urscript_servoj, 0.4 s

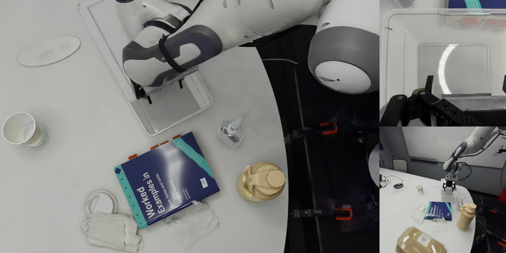R joints -35 50 6 -95 11 129 27, 537 -255 110, -12 35 -93, 92 39 3, 88. Camera 504 61 1130, -2 -21 -98, -99 10 0
servoj([-0.6171, 0.8809, 0.0978, -1.6512, 0.1851, 2.2535, 0.4662])
rq_move(0)

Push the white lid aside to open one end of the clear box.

servoj([-0.6084, 0.9051, 0.0845, -1.5971, 0.1601, 2.2015, 0.4779])
